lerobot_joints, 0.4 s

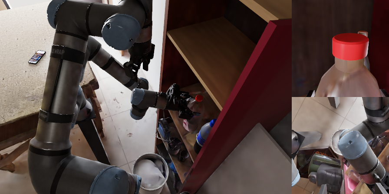R joints -38 -76 -65 -128 90 -69, 292 -92 655, 0 1 -100, 86 51 0, 64. L joints -117 -110 -120 35 93 -1, 554 -167 390, 88 -39 -26, -40 -91 0, 81. Camera 113 -574 1194, 23 56 -80, 92 -39 0
{"right_j1.pos": -38.4, "right_j2.pos": -75.9, "right_j3.pos": -65.4, "right_j4.pos": -128.4, "right_j5.pos": 90.3, "right_j6.pos": -69.5, "right_grip.pos": 73, "left_j1.pos": -117.0, "left_j2.pos": -109.9, "left_j3.pos": -119.9, "left_j4.pos": 34.5, "left_j5.pos": 93.2, "left_j6.pos": -1.3, "left_grip.pos": 93}

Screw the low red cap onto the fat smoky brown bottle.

{"right_j1.pos": -38.4, "right_j2.pos": -75.9, "right_j3.pos": -65.4, "right_j4.pos": -128.4, "right_j5.pos": 90.3, "right_j6.pos": -69.5, "right_grip.pos": 73, "left_j1.pos": -117.1, "left_j2.pos": -112.1, "left_j3.pos": -118.2, "left_j4.pos": 34.9, "left_j5.pos": 91.7, "left_j6.pos": -0.9, "left_grip.pos": 47}
